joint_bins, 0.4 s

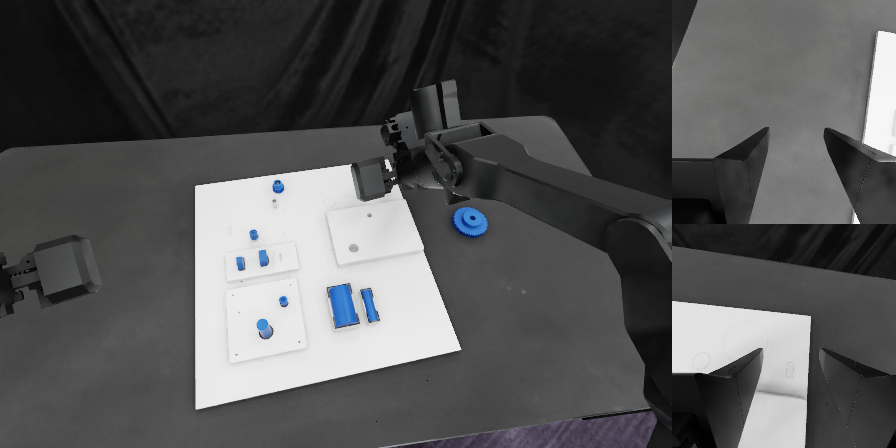R joints 9 123 91 -18 0 0, 552 -167 65, 64 10 -76, 15 -99 0, 52. L joints 12 93 75 -47 0 0, 378 330 137, 42 9 -90, 21 -98 0, 50. Camera 171 22 537, 51 -12 -85, -18 -98 4

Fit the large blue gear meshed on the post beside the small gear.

87 84 59 142 127 128 153 128 128 128 128 128 128 149
